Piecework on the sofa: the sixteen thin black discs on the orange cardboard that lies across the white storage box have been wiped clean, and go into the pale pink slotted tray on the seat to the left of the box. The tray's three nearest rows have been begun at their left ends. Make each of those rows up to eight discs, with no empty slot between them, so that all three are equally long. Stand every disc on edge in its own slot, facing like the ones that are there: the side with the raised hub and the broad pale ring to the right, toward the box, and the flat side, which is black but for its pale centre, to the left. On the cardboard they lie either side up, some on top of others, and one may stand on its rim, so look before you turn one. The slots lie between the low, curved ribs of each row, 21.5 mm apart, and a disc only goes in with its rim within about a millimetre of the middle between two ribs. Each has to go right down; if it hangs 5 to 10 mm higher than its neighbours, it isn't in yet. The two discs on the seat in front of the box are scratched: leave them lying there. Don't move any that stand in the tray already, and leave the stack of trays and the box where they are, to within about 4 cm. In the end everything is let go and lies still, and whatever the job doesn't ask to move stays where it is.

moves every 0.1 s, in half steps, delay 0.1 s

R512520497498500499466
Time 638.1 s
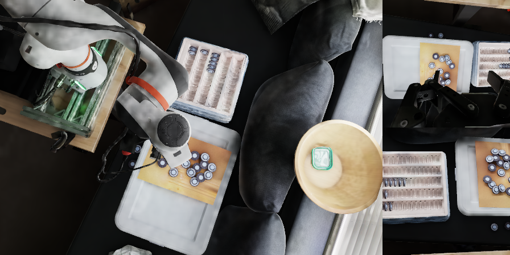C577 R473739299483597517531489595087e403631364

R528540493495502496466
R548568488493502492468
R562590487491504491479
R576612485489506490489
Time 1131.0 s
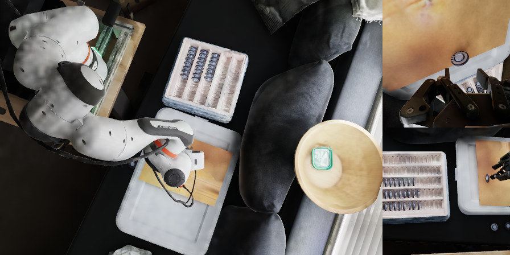C577 R492827307506590543436471571055e425674309

R488480506469580552500
R488480506467582546477
R488482507466584544477
R488484507463584540480
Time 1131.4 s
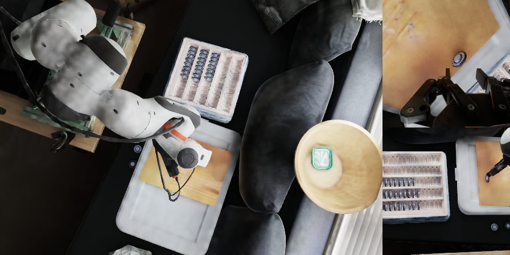C577 R493827307497596528469472591047e438668320

R489486510461586535490
R490490511461580530500
R488494512464576525500
R484506510473560518500
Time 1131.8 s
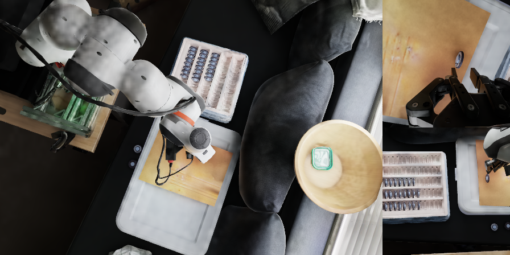C577 R494827308488599511509490599032e449665334

R479516508481548513500
R474528503492530507500
R471540501498518504500
R471544501501512503500
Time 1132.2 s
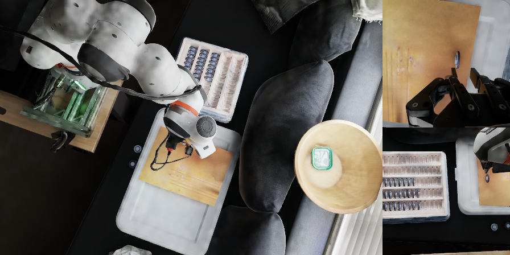C577 R494828309483599504526501596032e455666342

R475544501502510501500
R480536504502510501500
R486528502502510501500
R488518501502510501500
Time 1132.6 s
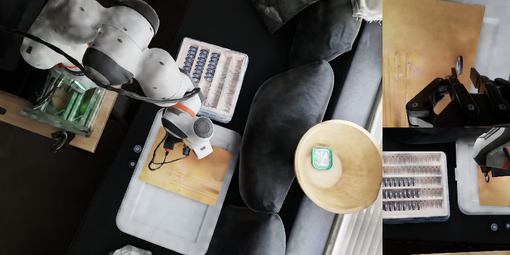C577 R492832309483599504526501596032e457669341

R491512500502510501500
R491510500502510501500
R491510500502510501500
R490510502502510501500
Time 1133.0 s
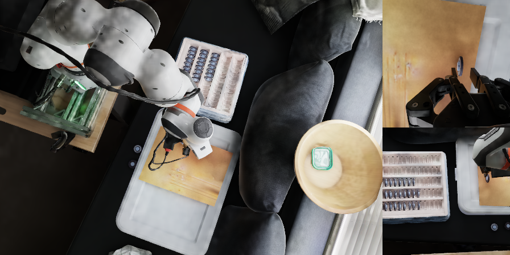C577 R492833309483599504527501596032e457669341

R490510502502508501500
R495508502502506501500
R498504504
R503502504
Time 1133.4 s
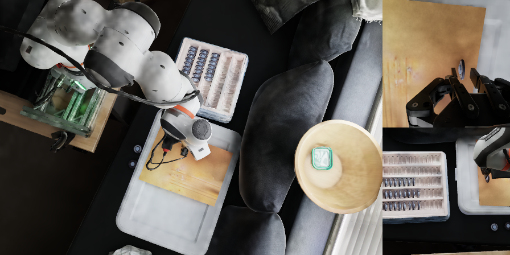C577 R490834308483598504530501595032e457670341

R505500504
R505498504
R503498504
hold
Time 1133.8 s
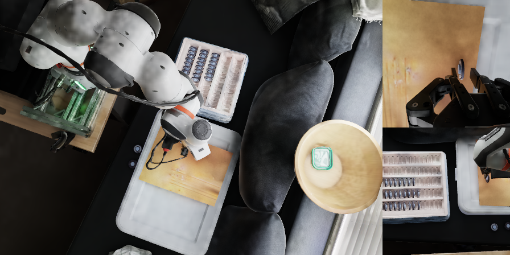C577 R491834309483598505530501595032e457670340

hold
hold
hold
R497498501500500500468
R499498502500500500468
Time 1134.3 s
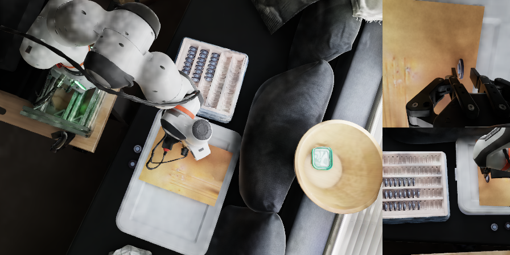C577 R491834309483598505531500595030e457670340

R499498502500500500470
R499498502500500500481
R497498501500500500492
R498498499500500500495
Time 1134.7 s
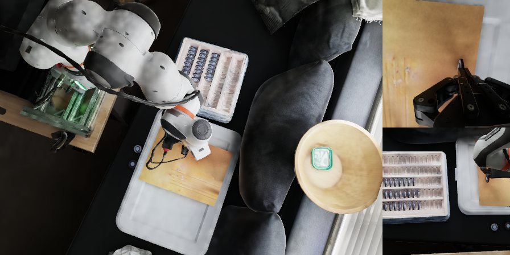C577 R491834309483598505531500595006e457670340

R498498499500500500495
R498498499500500500495
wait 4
R499482502
R499466502
R501440507
R498418513
R505420545501500498495
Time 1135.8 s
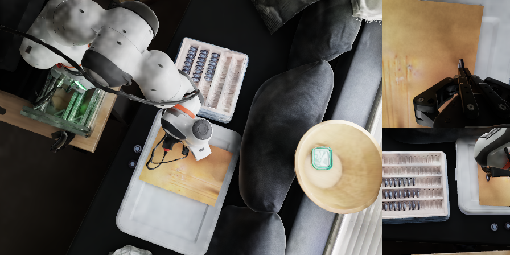C577 R492831308484599505531500595005e456668341

R513430575499500497495
R527464624498500495495
R539496660497500492495
R549520681494500488495
